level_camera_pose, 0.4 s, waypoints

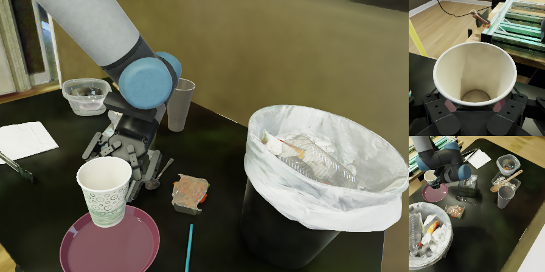R -122 367 342, -23 57 -79, -96 0 28, 78. Camera 507, 8 54 83, 99 -15 0
R470592336477557421404500528078

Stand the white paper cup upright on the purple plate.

R473607331470557423407500536078
